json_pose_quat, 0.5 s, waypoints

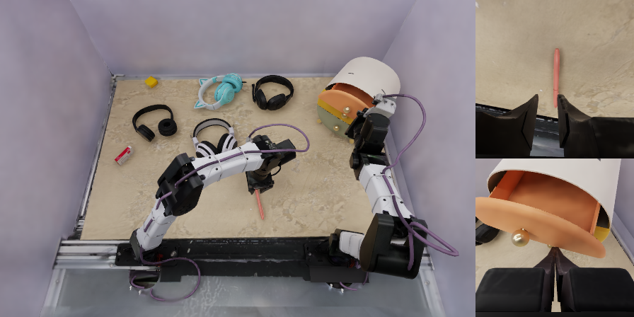R 392 -377 194, 91 -25 -33, -32 -93 -17, 0. L 205 -52 62, 14 10 -98, 18 -98 -7, 29. Camera -150 6 984, 46 1 -89, 0 -100 -1
{"right": {"position": [0.392, -0.377, 0.194], "rotation": [0.025, 0.794, -0.181, 0.579], "gripper": 0.000}, "left": {"position": [0.205, -0.052, 0.062], "rotation": [0.043, -0.992, -0.088, -0.076], "gripper": 0.029}}

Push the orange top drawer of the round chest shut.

{"right": {"position": [0.426, -0.392, 0.214], "rotation": [0.018, 0.783, -0.162, 0.600]}, "left": {"position": [0.205, -0.059, 0.087], "rotation": [0.015, -0.993, -0.090, -0.081], "gripper": 0.030}}
